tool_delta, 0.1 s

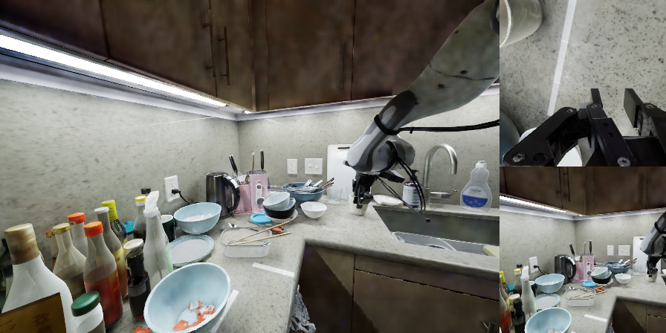R 462 295 716, 2 95 32, -15 32 -93, 29. Camera 571, -1 15 99, 100 5 0

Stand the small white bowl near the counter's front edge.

R460492496503502497500
